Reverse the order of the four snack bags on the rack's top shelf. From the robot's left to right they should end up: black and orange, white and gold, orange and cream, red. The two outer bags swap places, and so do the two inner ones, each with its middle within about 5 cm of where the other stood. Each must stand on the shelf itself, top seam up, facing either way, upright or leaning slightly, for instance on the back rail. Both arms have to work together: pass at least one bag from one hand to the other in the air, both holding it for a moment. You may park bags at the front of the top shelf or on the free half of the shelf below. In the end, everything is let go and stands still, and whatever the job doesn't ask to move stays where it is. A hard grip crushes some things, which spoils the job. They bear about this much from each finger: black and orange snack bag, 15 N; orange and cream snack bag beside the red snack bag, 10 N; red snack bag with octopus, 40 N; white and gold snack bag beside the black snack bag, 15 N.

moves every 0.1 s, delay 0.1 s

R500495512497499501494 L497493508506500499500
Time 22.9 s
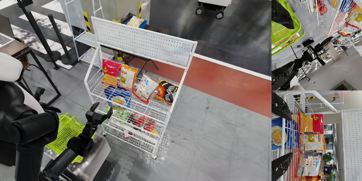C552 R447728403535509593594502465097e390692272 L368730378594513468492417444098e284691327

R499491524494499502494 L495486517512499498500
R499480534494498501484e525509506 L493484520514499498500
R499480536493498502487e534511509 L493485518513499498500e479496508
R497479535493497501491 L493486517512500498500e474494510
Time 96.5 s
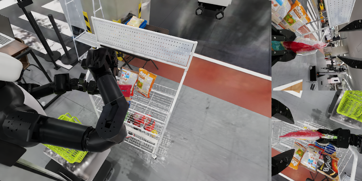C552 R472670397511597522505478597080e482619300 L464700403598519488485519403016e315696394

hold
R499515502500500500492
R497530505500500500492
R497525501499500500493
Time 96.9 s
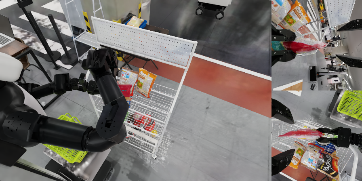C552 R471674399512597523505476597075e482619301 L464700403598519489485519403016e315696394

R497523501498500500491
R498523504500500500493
R497526502499500500495
R498521500
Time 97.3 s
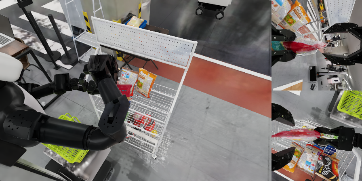C552 R471682400512597523505477597067e482621302 L464700403598519489485519403016e315696394

R498517501499499500493
R499514500499500500494
R500511500499500500495
R500510501
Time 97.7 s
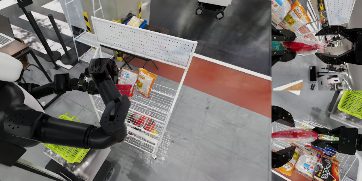C552 R470688400512597522505477597061e482622304 L464700403598519489485519403016e315696394

R501509501
R501509500
R501507500
R500504499500500500460
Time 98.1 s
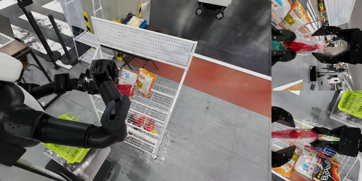C552 R470690401512597522504477597061e482623304 L464700403598519489485519403016e315696394

R501501499500500500460
R501500499500500500460
R500500499500501500464
R500499499500501500466
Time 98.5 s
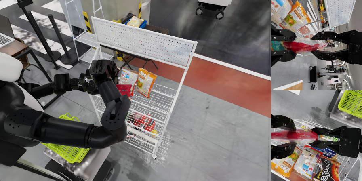C552 R470691401512597522504477597035e482623304 L464700403598519489485519403016e315696394

R501499499500500500466
R501499500500500500466
hold
hold
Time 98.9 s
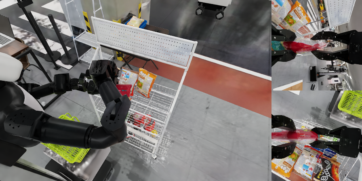C552 R470691401512597522504477597035e482623304 L464700403598519489485519403016e315696394

hold
L500500500500500500540
L500500500500500500540
L500500500500500500540
L500502500500500501533
L500502500500500501520
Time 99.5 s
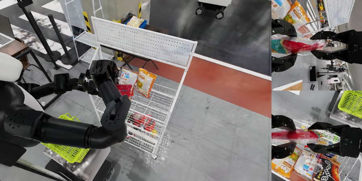C552 R470691401512597522505477597035e482623304 L464700403598519489485519403055e315696394

L500500500500500500511
hold
hold
hold
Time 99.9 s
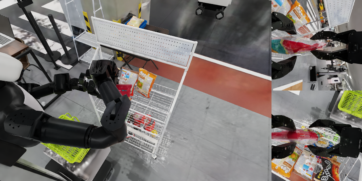C552 R470691401512597522505477597035e482623304 L464700403598519489485520403070e314696394

hold
L487498502
L474496503
R509502495500502500490 L465495506501500500510
R518505491500505500490 L463494505500500500510
R524506489500506500490 L464494506500499500508
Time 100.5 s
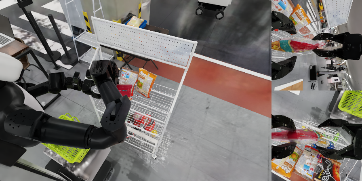C552 R472691400512597522506477597035e482623303 L454697404598519488484520403073e306696395

R527509487500507501490 L466492504500499500510
R532510486501508500490 L467489502500500500507
R535511484501509500490 L468487502500500500506
R523508489500506500490 L478491502
